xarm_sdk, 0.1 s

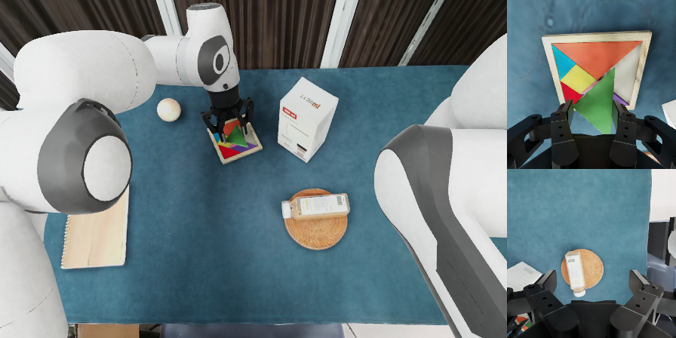R 330 -257 319, 0 -2 -100, -100 3 0, 85. L 582 63 54, -37 -13 -92, 37 -93 -2, 45. Camera 118 -16 871, 41 2 -91, 3 -100 -2
right.set_servo_cartesian([330.0, -256.5, 319.1, -179.8, -0.9, -91.5])
right.set_gripper_position(849)
left.set_servo_cartesian([582.1, 62.7, 53.8, -179.0, 23.3, 22.3])
left.set_gripper_position(447)

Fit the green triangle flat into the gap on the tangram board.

left.set_servo_cartesian([591.7, 47.2, 60.7, -179.9, 25.4, 23.8])
left.set_gripper_position(196)
